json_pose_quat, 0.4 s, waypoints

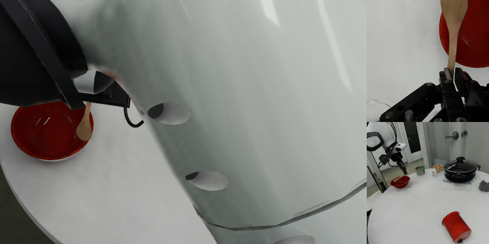R 577 207 132, 18 0 -98, 19 98 3, 9. Camera 1 197 862, 55 -18 -81, -10 -98 15
{"arm": {"position": [0.577, 0.207, 0.132], "rotation": [0.090, 0.096, 0.991, 0.006], "gripper": 0.009}}

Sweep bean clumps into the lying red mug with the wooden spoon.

{"arm": {"position": [0.582, 0.281, 0.074], "rotation": [0.135, 0.104, 0.985, -0.006], "gripper": 0.000}}
